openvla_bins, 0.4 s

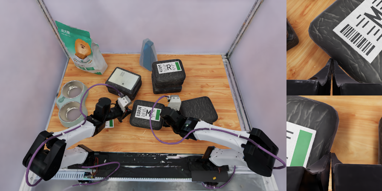R 116 117 934, -19 -30 93, 98 -2 20, 0. L -70 86 953, 78 -21 59, 53 72 -44, 0. Camera 947, -1 -51 -86

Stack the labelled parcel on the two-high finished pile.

122 94 104 130 138 139 0 116 95 105 127 127 132 0
